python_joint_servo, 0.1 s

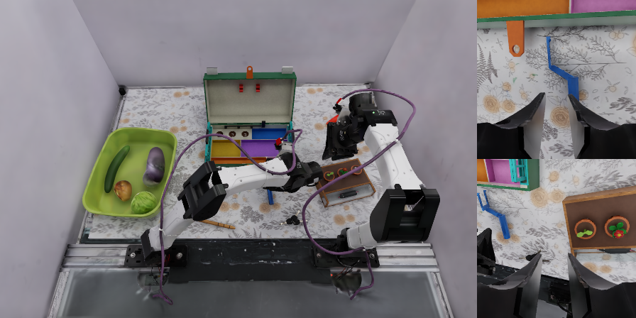R joints 0 81 73 -61 -16 3, 279 -257 178, 33 26 -91, 5 -97 -26, 28. L joints -69 131 112 -71 -40 -65, 234 -68 82, 61 23 -76, 2 -96 -27, 27. Camera -209 11 972, 51 3 -86, 1 -100 -3
right.servo_j([-0.008, 1.418, 1.271, -1.071, -0.278, 0.047])
right.gripper.move(0.028)
left.servo_j([-1.207, 2.282, 1.963, -1.244, -0.694, -1.128])
left.gripper.move(0.027)

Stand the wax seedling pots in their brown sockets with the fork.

right.servo_j([-0.069, 1.433, 1.311, -1.128, -0.333, -0.036])
right.gripper.move(0.027)
left.servo_j([-1.207, 2.309, 1.979, -1.284, -0.744, -1.162])
